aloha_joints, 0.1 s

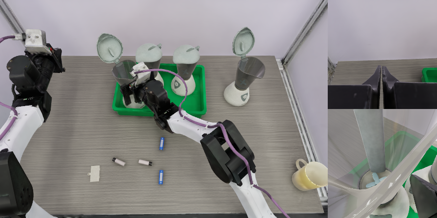R joints 39 139 101 30 1 0, 537 124 113, 78 61 -13, 62 -79 -1, 86. L joints 8 101 74 28 11 0, 557 352 279, 100 -6 0, -6 -100 1, 0. Camera -3 7 850, 50 -1 -86, -1 -100 1
[0.146, 1.768, 1.286, 0.490, 0.198, -0.001, 0.00, 0.684, 2.433, 1.766, 0.532, 0.017, 0.000, 0.96]

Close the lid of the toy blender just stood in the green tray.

[0.053, 1.773, 1.313, 0.498, 0.153, -0.008, 0.00, 0.685, 2.423, 1.690, 0.568, 0.037, 0.003, 1.00]
